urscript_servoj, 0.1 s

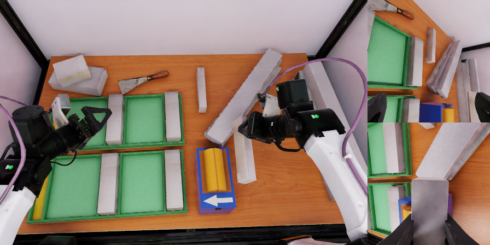R joints 10 83 74 -56 -22 20, 324 -187 202, 33 43 -84, -2 -88 -47, 24. L joints -1 61 50 -22 31 -45, 324 212 251, 71 -53 -46, 7 -60 80, 85. Camera -6 1 870, 47 -2 -88, 0 -100 2
servoj([0.1719, 1.4481, 1.2975, -0.9742, -0.3800, 0.3512]) # right
rq_move(187) # right
servoj([-0.0201, 1.0597, 0.8719, -0.3888, 0.5460, -0.7926]) # left
rq_move(10) # left

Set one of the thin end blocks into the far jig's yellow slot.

servoj([0.2222, 1.4553, 1.2265, -0.6752, -0.6788, 0.6084]) # right
rq_move(206) # right
servoj([-0.0823, 1.1254, 0.7933, -0.1241, 0.8493, -1.0096]) # left
rq_move(14) # left
